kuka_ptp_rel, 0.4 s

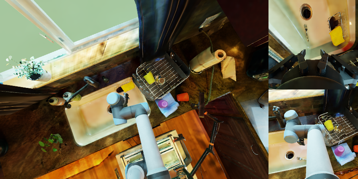R joints -189 -76 109 -115 -103 -71, 505 0 86, -16 -21 -97, 89 -46 -4, 58. Camera 462 -41 1032, 13 -5 -99, -40 -92 0

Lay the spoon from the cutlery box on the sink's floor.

PTP_REL {A1 -10.82, A2 0.96, A3 -9.73, A4 6.56, A5 6.20, A6 -6.10}
GRIP(63.4)
